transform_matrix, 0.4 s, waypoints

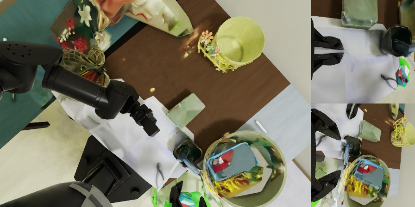R 266 -210 197, 56 14 -82, 20 -98 -3, 92. L 293 70 13, 1 -47 -88, -100 -1 0, 6. Camera 341 99 840, 4 5 -100, 77 -64 0
right matrix: 0.806 0.199 0.557 0.266 0.147 -0.980 0.137 -0.210 0.573 -0.028 -0.819 0.197; gripper: 0.092
left matrix: 0.007 -1.000 0.009 0.293 -0.881 -0.011 -0.472 0.070 0.472 -0.004 -0.881 0.013; gripper: 0.006

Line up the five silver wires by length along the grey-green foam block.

left matrix: 0.003 -1.000 0.000 0.291 -0.878 -0.003 -0.478 0.071 0.478 0.001 -0.878 0.011; gripper: 0.000
